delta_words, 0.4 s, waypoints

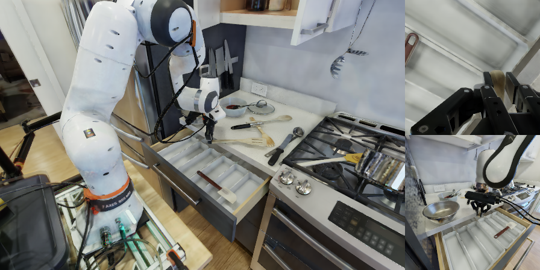R 25 631 843, 0 100 1, 23 -1 97, 22. Camera 637, -1 58 82, 100 2 0

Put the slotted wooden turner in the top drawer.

R left 31 up 16 near 37 cw 6 tipleft 2 close 22
